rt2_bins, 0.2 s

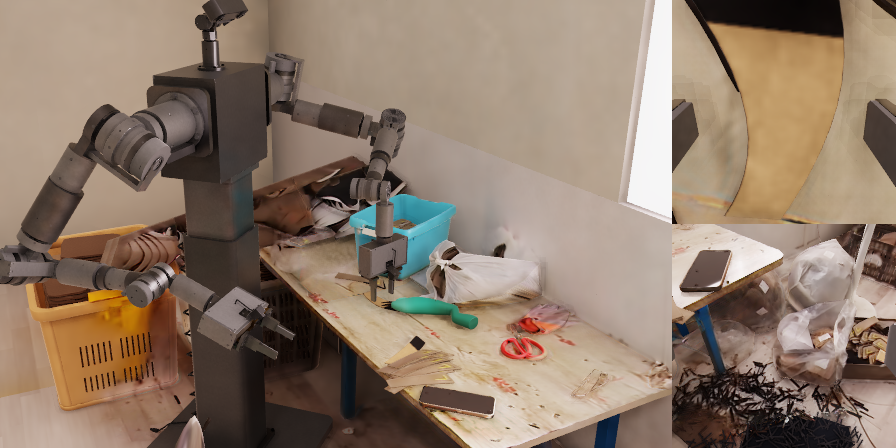R 366 -426 160, 93 -1 -37, -1 -100 1, 80. L 418 146 29, -1 0 -100, -44 -90 0, 63. Camera 947 -1675 927, -32 88 -34, 94 34 0

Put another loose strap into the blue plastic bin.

0 128 128 128 128 128 128 2 127 128 125 128 128 128 55
